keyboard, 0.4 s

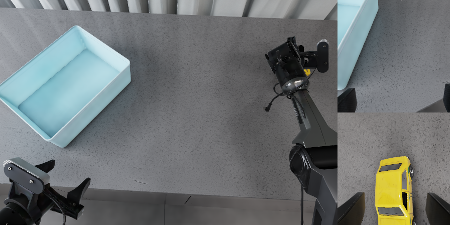R 401 635 448, 57 73 37, 3 43 -90, 62. L -220 534 99, 34 63 70, 90 0 -43, 88. Camera 686, 0 91 42, 100 0 0

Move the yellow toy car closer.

R> d9 f10 w6 x1
